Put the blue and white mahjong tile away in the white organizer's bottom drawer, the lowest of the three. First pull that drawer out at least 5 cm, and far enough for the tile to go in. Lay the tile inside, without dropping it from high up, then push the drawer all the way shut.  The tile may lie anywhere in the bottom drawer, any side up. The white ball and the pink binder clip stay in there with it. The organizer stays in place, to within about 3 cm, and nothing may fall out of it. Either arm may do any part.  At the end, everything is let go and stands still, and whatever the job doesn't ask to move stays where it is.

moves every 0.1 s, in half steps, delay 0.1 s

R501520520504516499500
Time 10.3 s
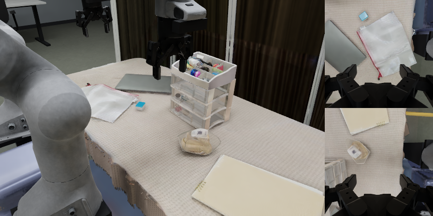C530 R507569418498600500422498438085e416483345 L433565518503600502422504438085e338484442

R500538540508530499500
R500552551508534499500
R500548549509534497500
R503544547509534497500
R499546546509534497500
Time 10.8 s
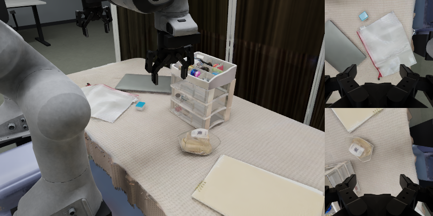C530 R507579428500600507408503462085e419481350 L433565518503600502422504438085e338484442

R502548549508534499500
R502546549509534497500
R501546547509534497500
R501546547509534497500
R501546547508534499500
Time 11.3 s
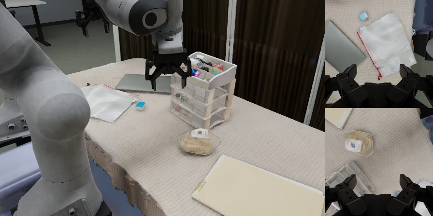C530 R507591440505599514400506495085e426477358 L433565518503600502422504438085e338484442

R502546549508534499500
R500546549509534497500
R500544549509534497500
R501546547509534497500
R503546547509534497500
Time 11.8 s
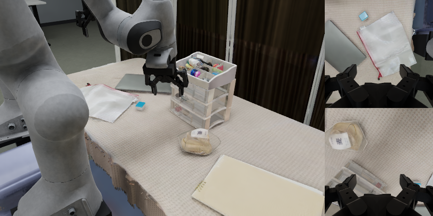C530 R507603453512597520404506528085e437476370 L433565518503600502422504438085e338484442

R502546549509534497500
R502546549509534497500
R502546549507534497500
R502546549509534497500
R504542549507532505500e574520542
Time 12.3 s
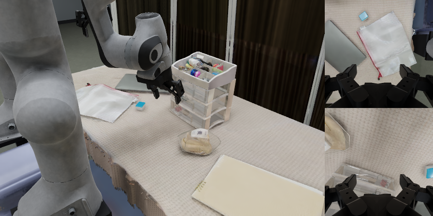C530 R507614464520596522417505555085e451477382 L433565518503600502422504438085e338484442

R500534536508524503500e535516546
R499524522503516496500e497512546
R502524523503520492500e457514570
R505532529505526493500e445522589
R508528528505524493500e446522585
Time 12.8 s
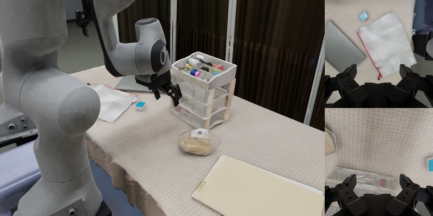C530 R506619469520596522424501565085e457480388 L433565518503600502422504438085e338484442

R513524534506524491500e440524588
R517516535506524489500e437524579
R515512531506522489500e443522568
R512510526506516491500e455520554
R506510515503510496500
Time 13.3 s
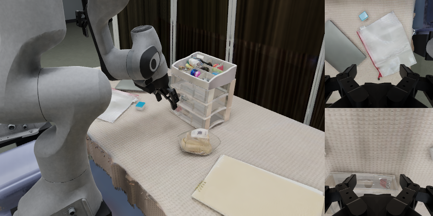C530 R506624474527594522435501576085e450484401 L433565518503600502422504438085e338484442

R507510505500508500500
R507508509502506500500
R498510514502506500500
R499506508e485508516
Re486506510
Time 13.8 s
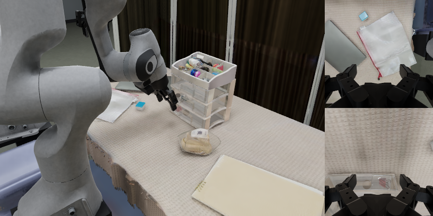C530 R507626477528593521441499581085e447486407 L433565518503600502422504438085e338484442

hold
hold
R506500499
hold
hold
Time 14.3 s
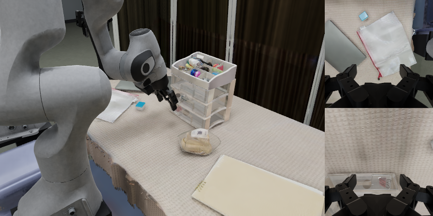C530 R507626477529593522441499581085e446487408 L433565518503600502422504438085e338484442

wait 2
R508524515
R514548528
R521560536
R519552535500498498500
R516530529
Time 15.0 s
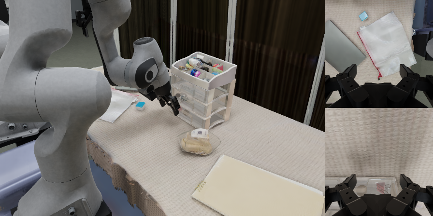C530 R510636482529593521441500580085e450493417 L433565518503600502422504438085e338484442

R521522520
R517510511
R507504507
R500498502500500500460e489504504
R500498500500500500460e487502504
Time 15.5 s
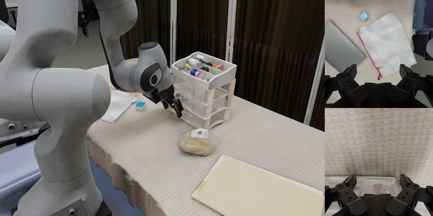C530 R514640486529593521440500580083e453498422 L433565518503600502422504438085e338484442

R498498502500498500460
R500500502500498500460
R502500498500500500460
R500500498500500500460
R482500485500500500460
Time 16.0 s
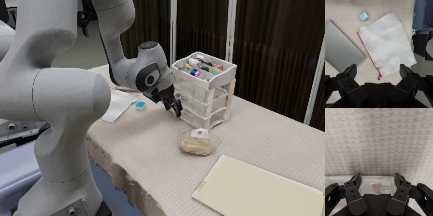C530 R513640486529593521440500580065e452498422 L433565518503600502422504438085e338484442

R466500472
R472500475
R477500480
R480500485
R473500480
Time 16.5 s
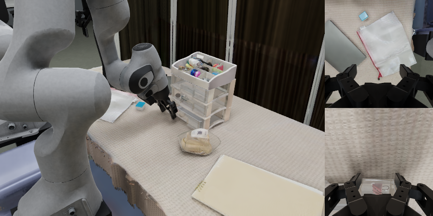C530 R508640482529593522440500580065e450496420 L433565518503600502422504438085e338484442

R482500485
R489500490
R489500492
R486500488
R486500488
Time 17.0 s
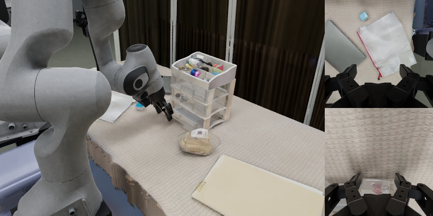C530 R504640479529593522440500580065e448495419 L433565518503600502422504438085e338484442

R487500490
R487500490
R489500490
R495500495
hold
